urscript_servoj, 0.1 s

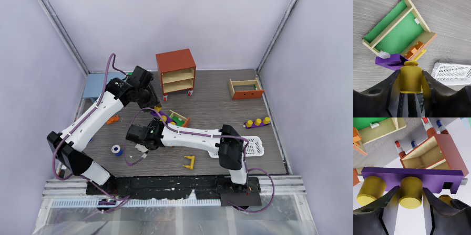R joints 73 111 98 -62 42 -74, 246 47 198, 69 0 -72, 44 79 43, 29. L joints -37 90 95 -62 -6 -58, 295 71 252, 49 -24 -84, 29 -87 41, 29. Camera -164 -24 929, 51 0 -86, -1 -100 -1
servoj([1.2766, 1.9381, 1.7048, -1.0754, 0.7358, -1.2910]) # right
rq_move(173) # right
servoj([-0.6378, 1.5728, 1.6603, -1.0891, -0.1035, -1.0109]) # left
rq_move(173) # left

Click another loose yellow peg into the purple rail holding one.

servoj([1.2941, 1.9555, 1.7541, -1.1272, 0.7934, -1.2992]) # right
rq_move(255) # right
servoj([-0.6369, 1.5225, 1.6204, -1.0002, -0.0953, -1.0258]) # left
rq_move(255) # left
